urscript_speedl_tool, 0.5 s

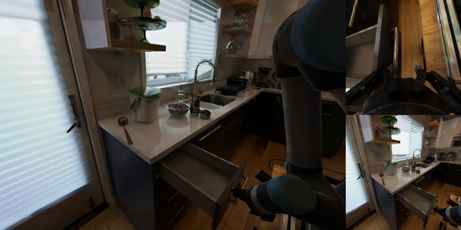R 289 515 372, 5 85 52, 69 35 -63, 64. Camera 432, 1 37 93, 100 -2 0

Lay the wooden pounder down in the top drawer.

speedl(in_tool([0.061, -0.056, -0.129, 0.19, 0.12, -0.17]), a=5)
rq_move(63)
